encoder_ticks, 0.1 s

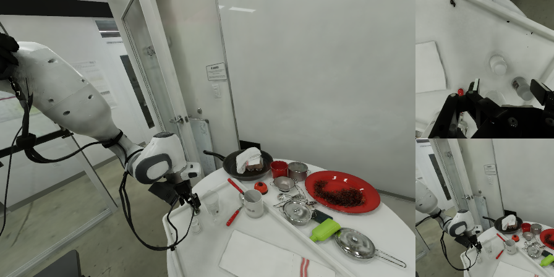R joints 15 42 -6 -118 12 159 -4, 560 70 137, -1 0 -100, -7 100 0, 80. Camera 358 -394 637, 59 70 -40, 68 -70 -22
2213,2521,1975,706,2180,3853,1999,80

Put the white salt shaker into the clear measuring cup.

2204,2570,1984,740,2185,3873,1994,58
